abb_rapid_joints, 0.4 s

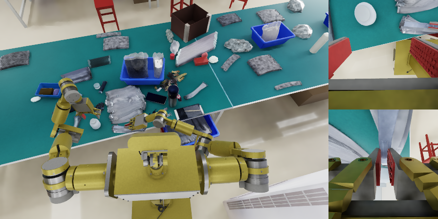R joints -64 114 -154 64 30 -49 -21, 425 229 41, 10 76 -64, -99 12 0, 9. L joints -137 -71 118 -117 -59 140 -59, 413 418 220, 1 0 -100, -1 -100 0, 81. Camera -147 -17 1235, 51 -3 -86, -5 -100 0
T_ROB_R: MoveAbsJ [-64.0,114.1,-153.6,64.3,29.5,-48.6,-21.3], vmax, fine, tool0;
T_ROB_R: g_MoveTo 8.8;
T_ROB_L: MoveAbsJ [-137.5,-70.5,118.1,-116.5,-58.6,140.0,-58.5], vmax, fine, tool0;
T_ROB_L: g_MoveTo 81.0;

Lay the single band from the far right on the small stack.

T_ROB_R: MoveAbsJ [-64.8,114.0,-154.0,65.0,28.7,-48.8,-20.5], vmax, fine, tool0;
T_ROB_R: g_MoveTo 3.9;
T_ROB_L: g_MoveTo 82.6;
